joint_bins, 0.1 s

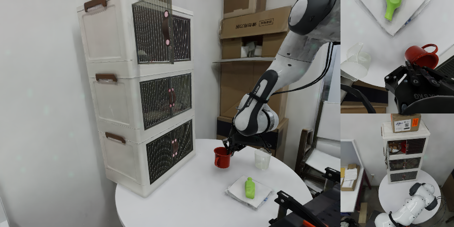R joints -34 64 13 -102 -25 179 24, 633 -161 101, 30 5 -95, 44 88 19, 8. Camera -7 484 591, 86 -42 -28, -46 -89 -6

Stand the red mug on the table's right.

120 136 132 138 126 123 119 0
